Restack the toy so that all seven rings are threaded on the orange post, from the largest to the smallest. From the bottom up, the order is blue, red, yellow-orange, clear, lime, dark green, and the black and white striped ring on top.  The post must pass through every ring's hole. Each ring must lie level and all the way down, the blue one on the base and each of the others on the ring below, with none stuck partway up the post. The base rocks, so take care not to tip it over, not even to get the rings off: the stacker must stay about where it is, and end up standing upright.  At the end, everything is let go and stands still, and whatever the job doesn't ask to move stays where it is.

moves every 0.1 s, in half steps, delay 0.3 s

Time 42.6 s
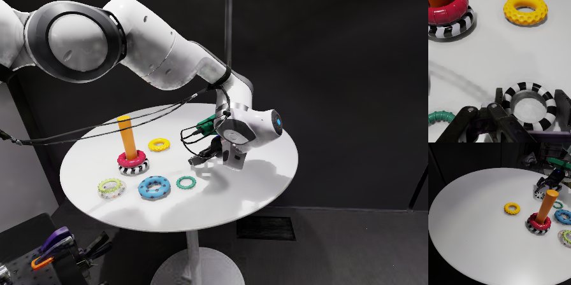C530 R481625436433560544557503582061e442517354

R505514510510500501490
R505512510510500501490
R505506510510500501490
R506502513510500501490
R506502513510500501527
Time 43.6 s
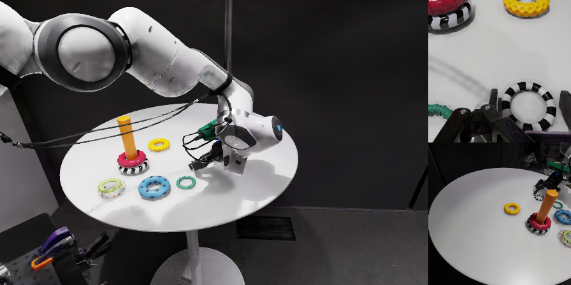C530 R481629436433560544556503583082e443520355

R502498507
R500496506
R497496503
hold
hold
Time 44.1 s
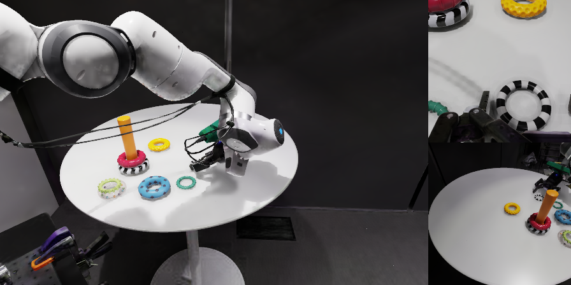C530 R482629437433558546556500583088e444522354

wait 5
R499466491495506502500
R499432485490510505500
R484428479480520510500
R466434475469528515500
R449454471464534519500
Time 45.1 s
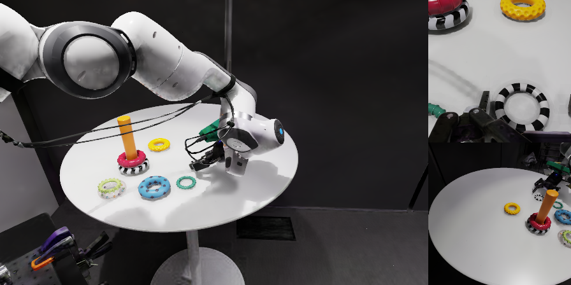C530 R482627437432557546557501582088e444520354

R436470471459536519500
R434482472457538519500
R435486473457538519500
R438486471458538517473
R441484470458540517473
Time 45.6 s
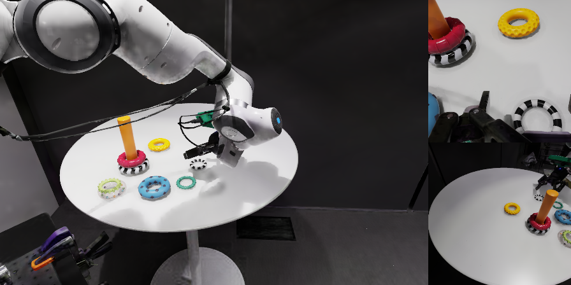C530 R477619435433558546568523570088e439511353

R441482470458540517476
R441480470458540517487
R441480470458540517500
R441480470458540517500
R441480470458540517486
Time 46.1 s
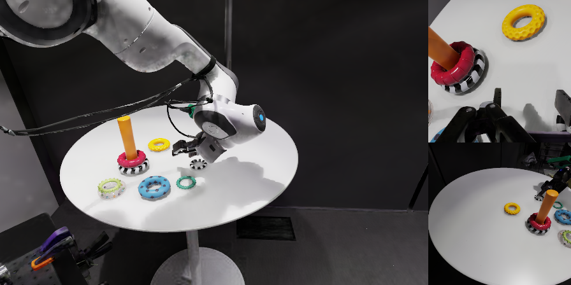C530 R467618432434560546575547547061e432502352

R441480468458538517486
R441480468458538517489
R443480469459540515500
R443482469459540515500
R442480471459540515500
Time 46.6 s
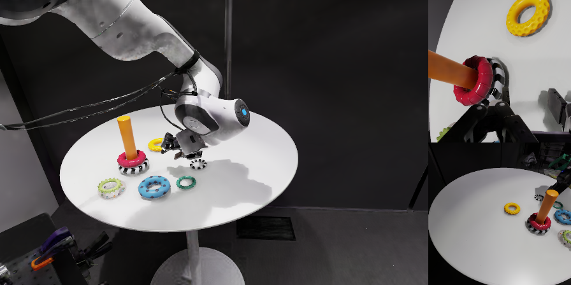C530 R457615429436563544575564517047e425494351

R444480472461536514487
R453482472466534513487
R458484474471528511489
R472488477479522505500
R478490479482518504500
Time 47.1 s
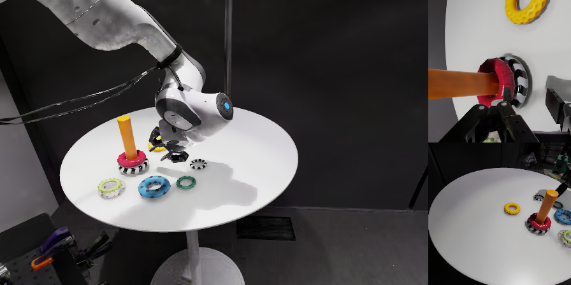C530 R448613426437565542567573486034e419488348

R479490482484518503500
R479490482482518502500
R478490484482518502500
R476488483482518502500
R480488484487514502500
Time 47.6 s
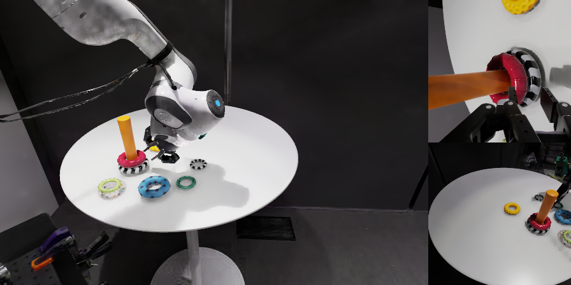C530 R444612424437566541560575472034e416485347

R486490486489510500500
R492492487492508497500
R496494488495506496500
R496494488495506496500
R495494490495504496500
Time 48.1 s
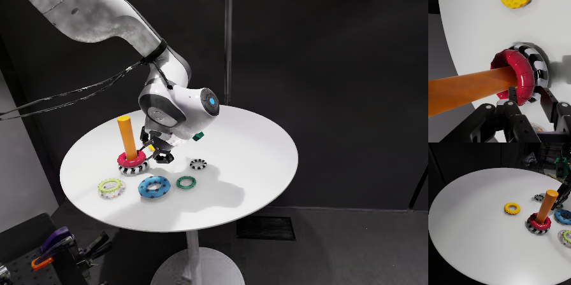C530 R442612423437566541556575464034e414484345

R494494492497504497500
R496494494
R498496495
hold
hold
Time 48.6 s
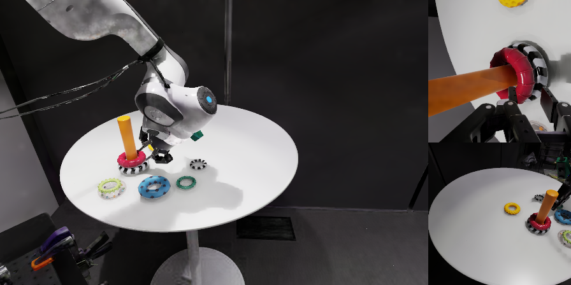C530 R441611422439568541556573462034e413482344

R503504499
R502504501
R502504501
R502504501
R502504501
R502504501
R502504501
R486528510
R470552519
R464562523
R463558525
R468548525
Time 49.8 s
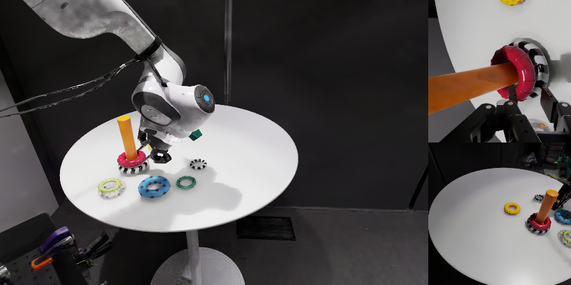C530 R440612422440569541556573461034e412482345

R480532520
R488520517507500498500
R495510513507500498500
R500506513507500498500
R500504511506500500500
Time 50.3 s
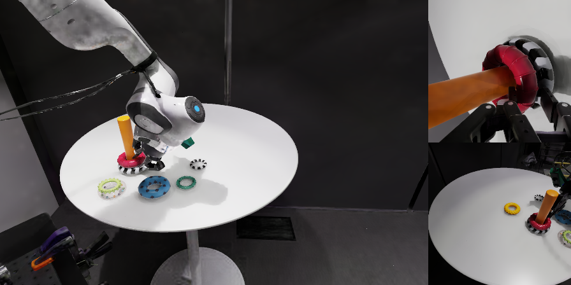C530 R434620424439569539556572459034e412485349

R500504511506500500500
R500504511506500500500
R500504511506500500500
R499504510
R499502508
R500502506503500499467
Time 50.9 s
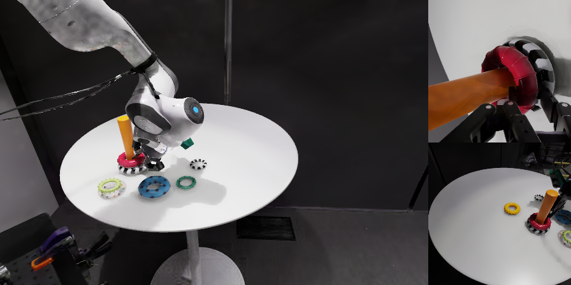C530 R434621425439569540556572460034e412485349

R502500505502500501467
R504502501500500500470
R503504497498500499473
R503504497498500499473
R503504497498500499473
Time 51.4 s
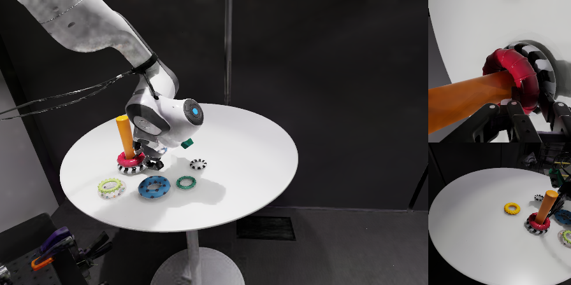C530 R433621426439568541556573462028e412486350

R503504497
R503504497
R503504497
R503504497
R500484489
R494464481
R494430481
R493396483
R490360488
R484334490
R479320488
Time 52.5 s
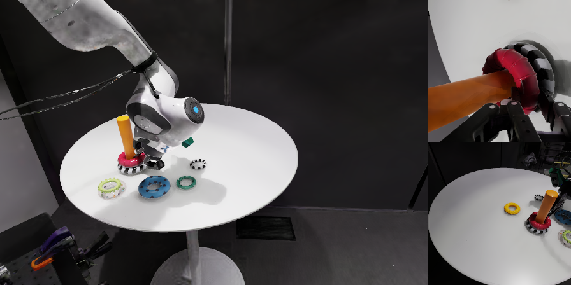C530 R435618426440569540558572462028e411484347

R474360484500502506490
R471364481500500506490
R469366480497500508490
R471352481497500508490
R472380484497500508490
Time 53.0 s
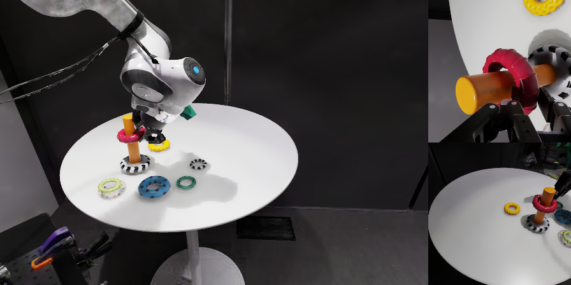C530 R437594428442570542559571462028e406476336

R474414484497500508490
R474450482497500508490
R474474482497498508490
R474482482497498508490
R474482482497498508490
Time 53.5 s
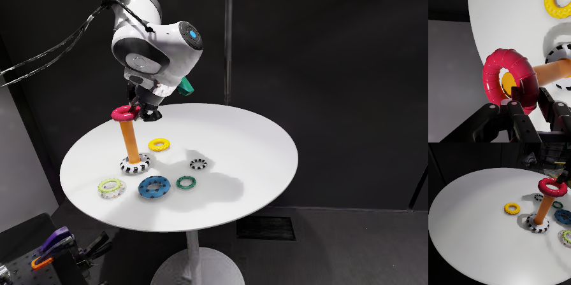C530 R436578428442570542559572462028e401472327

R479482486496500505490
R484484490
R487486493
R493490495
R497496497
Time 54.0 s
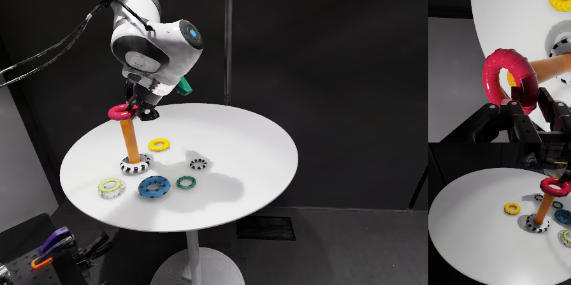C530 R434577426440569540557573461028e401471326

hold
R504504501
R503504503
R503504503
R503504503
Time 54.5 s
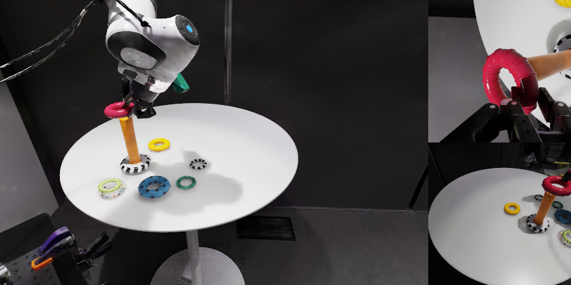C530 R433575425440569541556573461028e400471325

R503504503
R503504503
R503504503
R503504503
R533502508
R563500514
R587496518
R601494521
R605494521
R605496521
R601512521501494503490
R598528522501494503490
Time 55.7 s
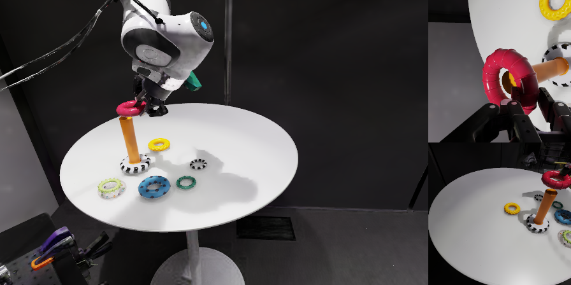C530 R445574427441569542556572459027e404473329

R590536522501492503490
R565560519503492503490
R543578516504492501490
R524588515506494502490
R514592515508496503490
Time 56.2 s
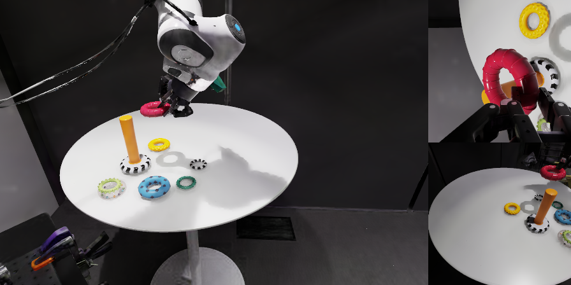C530 R462578429441570540556571458027e412479338

R513592517510498501490
R512590519510500501490
R512590519510500501490
R512592519510500501490
R514592520511500500490
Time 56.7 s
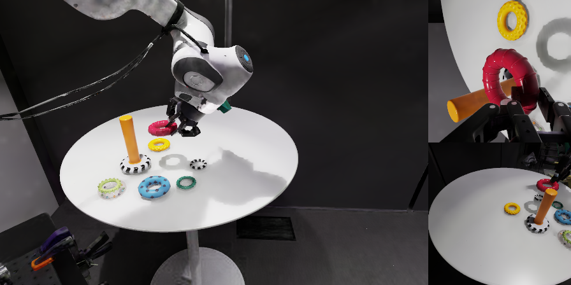C530 R463596429440570538557571458027e418487346

R514588520511500500490
R514578520511500500490
R512564519510500501490
R512552519510502501490
R514540520511502500490
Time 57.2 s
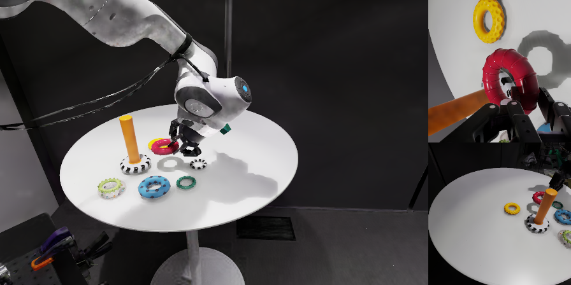C530 R463614428439570537557571458027e423494352

R512532519511502500490
R512524519511502500490
R510520519511502500490
R510520519511502500490
R510520519511500500490
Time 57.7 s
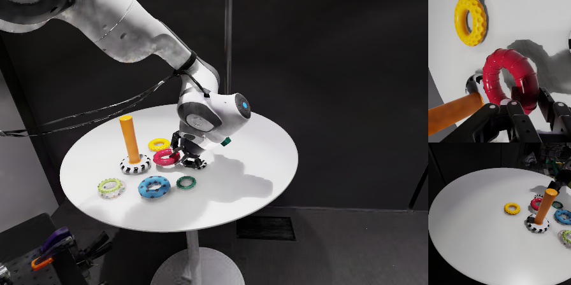C530 R464622429439570537557571458027e425498355

R510518519510500501490
R510518519510502501490
R509512516510502501490
R509508516513502500490
R509504516513502500514
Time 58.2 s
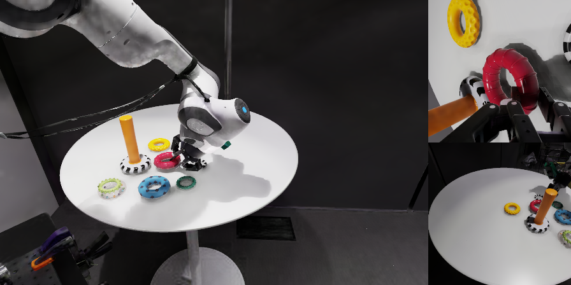C530 R464625429439571537557571458027e426500357

R509500516511502500506
R509500516510502501506
R509500516510502501500
R508502513508502501500
R506504506
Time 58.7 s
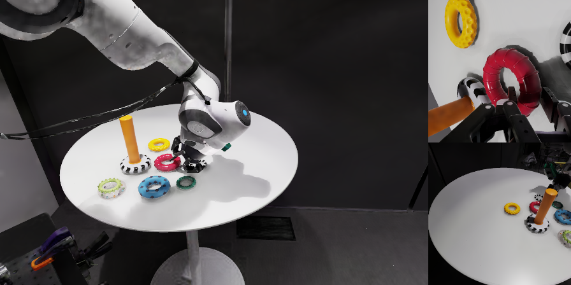C530 R464626429439570538557571459033e427501357

R503504503
hold
hold
hold
hold
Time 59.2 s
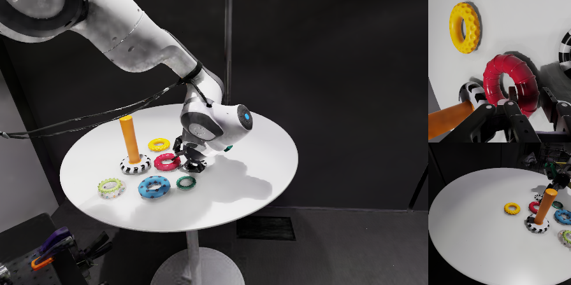C530 R465626431439568541556573461033e428502356

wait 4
R521462482
R546424466
R536426436498500499500
R515438410496498499500
R487462393494498500500
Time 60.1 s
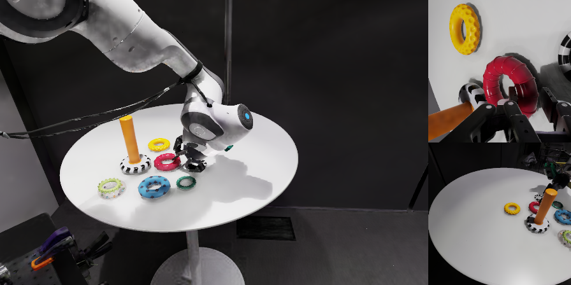C530 R468625431440569542557573462033e428501355

R468478410496496501500
R459486407496496501500
R458488402494496498500
R461488395495496496500
R467486409497496497500
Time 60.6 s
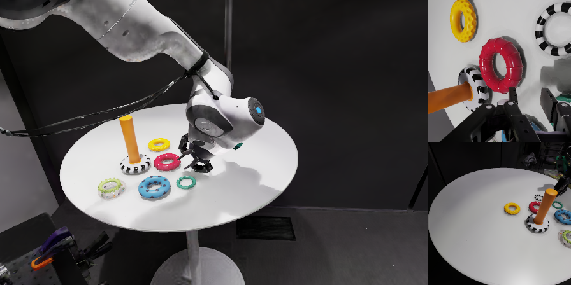C530 R471619418442570541557572460033e427495350

R470484419497496497500
R471484426497496497500
R473486433498496495500
R475486440
R476484447
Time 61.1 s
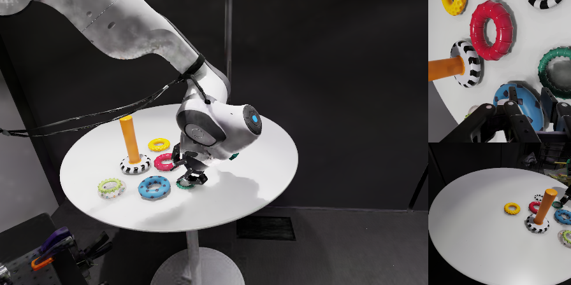C530 R468620404442571540558570459033e425490346

R479484452
R482484455
R483486458497498497500
R484486460
R484486460
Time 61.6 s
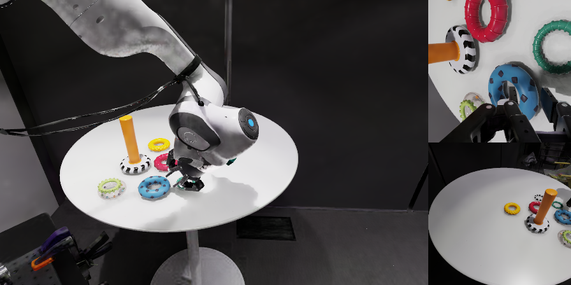C530 R466619398443572539559569459033e423487343

R484486467
R485486471
R487486476
R488486479
R488486479
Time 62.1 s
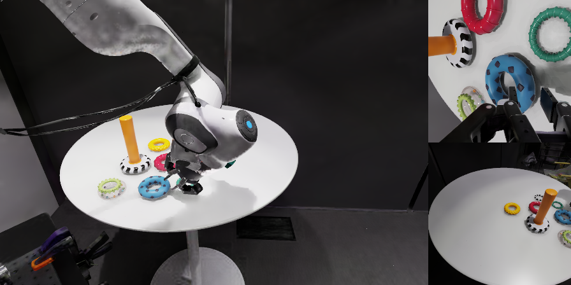C530 R466619395444573539559569458033e423486342

R488486479
R489488483
R493490489
R496494494
hold
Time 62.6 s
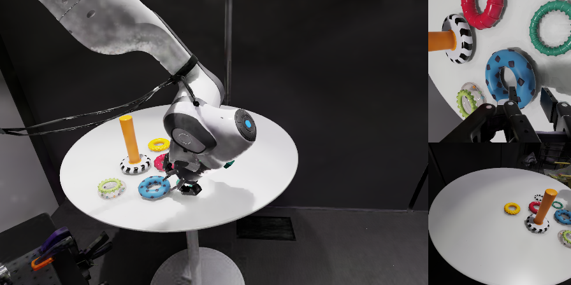C530 R465618393443573538560568458033e422485341

hold
R502504501
R502504501
R503504503
R503504503
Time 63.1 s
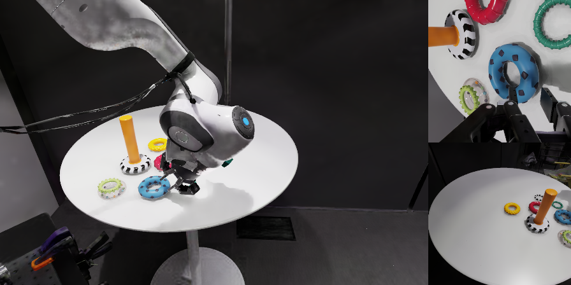C530 R464617392444573538561568459033e421484340

R503504503
R503504503
R503504503
R503504503
R490530509
R478556515
R477556517
R476550519
R478538520
R484524520
R486516521
R489512519
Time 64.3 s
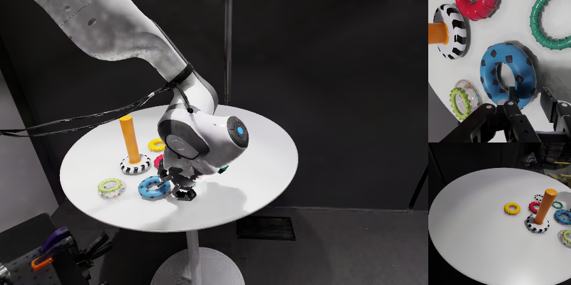C530 R460625393443574536561567459033e423487343

R489510519
R490510516
R491510514
R492510512
R492510510
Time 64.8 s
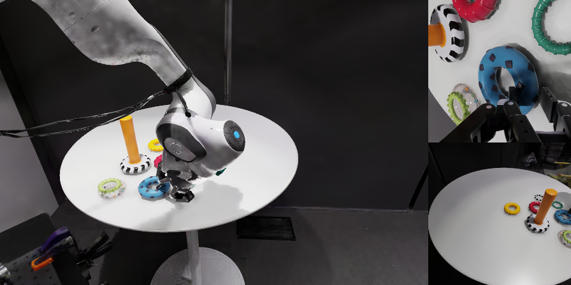C530 R459627395443574537561568459033e423488344

R491510507
R493510502
R494510498
R495510496
R495510496
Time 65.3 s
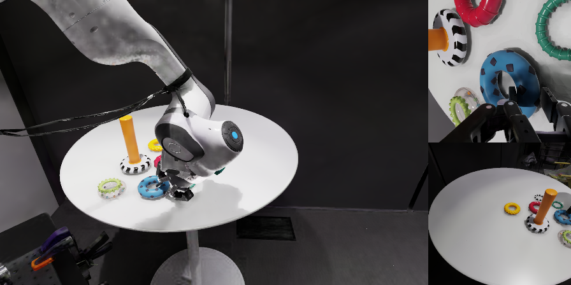C530 R459627397444573538560568459033e423488344

R495510496
R495510496498498499467
R495510496498498499467
R495508496498500499470
R497506497498500499472
R498506495498500499472
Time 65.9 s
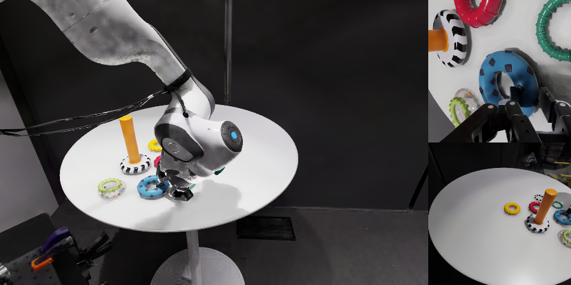C530 R459627397444573538561568459028e422487344

R498506495498500499472
R498506495
R498506495
R498506495
R498506495
R498464495
R497420497
R493378502
R490338505
R487356502
R481350500
R476348496498502506490
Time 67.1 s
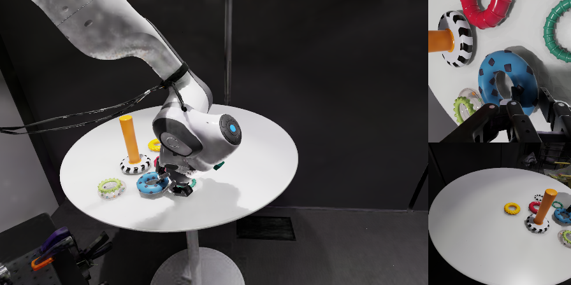C530 R459620399445574538562567459028e419484342

R473340497495502507490
R474328501496502505490
R473324503496502505490
R473324505496502505490
R464356519494502504490
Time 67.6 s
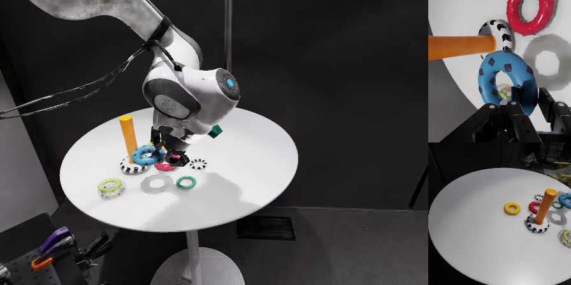C530 R457596403444574539562568460028e410475331

R454388533495502502490
R452422538493500502490
R448458545490500503490
R450482550491502501490
R458494553493504502490
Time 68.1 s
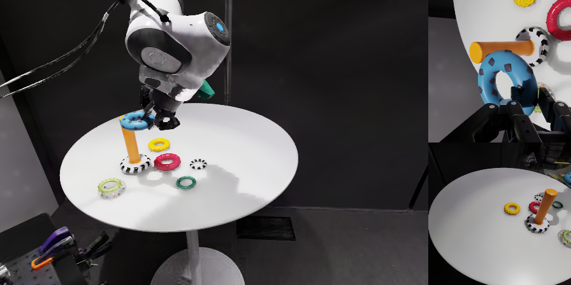C530 R450575410444572540561569461028e402470321

R471494540495504502490
R479496535497506503490
R485496531497506503490
R487494529497506501490
R488492528497506501490
